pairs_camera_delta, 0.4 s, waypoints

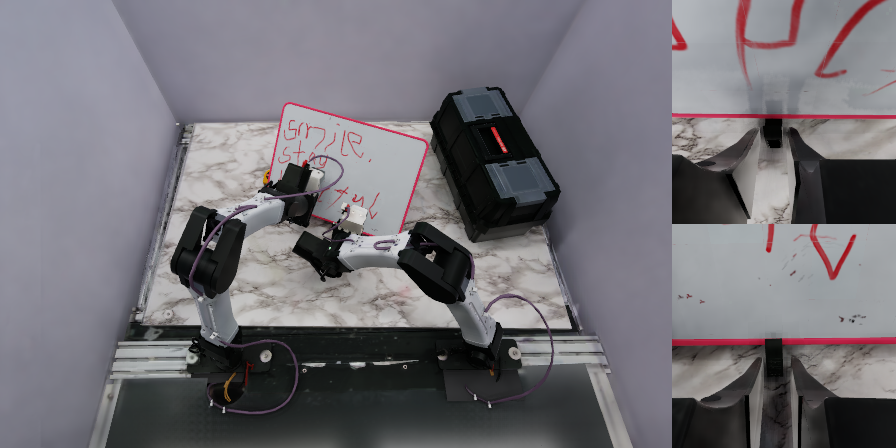R 46 34 1041, 35 -52 78, 93 32 -20, 17. L -94 -20 1073, 22 -3 97, 92 34 -20, 22. Camera 954, 0 -49 -87

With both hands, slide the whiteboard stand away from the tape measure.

R: position x=+5 y=-2 z=-3 rotation rx=-0.2 ry=+0.4 rz=-0.3 grip=-17 | L: position x=+4 y=+1 z=-4 rotation rx=+0.0 ry=-0.2 rz=-0.6 grip=-22
